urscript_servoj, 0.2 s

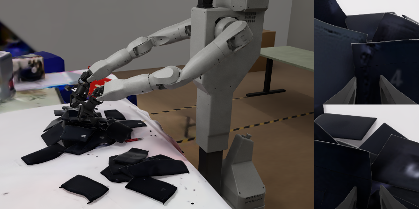R joints -65 -38 89 40 -75 -28 18, 833 -376 169, 55 23 -80, 32 -94 -5, 30. L joints 54 -6 -58 -29 78 27 -22, 821 -152 166, 58 -29 -76, -10 -95 30, 30. Torso joints -205. Base. Camera 1031 1758 935, -32 -88 -34, -94 35 0
servoj([-1.1341, -0.6632, 1.5534, 0.7038, -1.3093, -0.4847, 0.3202]) # right
rq_move(169) # right
servoj([0.9444, -0.1129, -1.0143, -0.5117, 1.3565, 0.4751, -0.3762]) # left
rq_move(169) # left
set_torso([-0.205])
set_base([0.000, 0.000, 0.0000])

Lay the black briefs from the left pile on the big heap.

servoj([-1.1314, -0.6631, 1.5557, 0.7022, -1.3089, -0.4858, 0.3353]) # right
rq_move(157) # right
servoj([0.9433, -0.1136, -1.0142, -0.5134, 1.3566, 0.4716, -0.3812]) # left
rq_move(157) # left
set_base([0.000, 0.000, 0.0001])
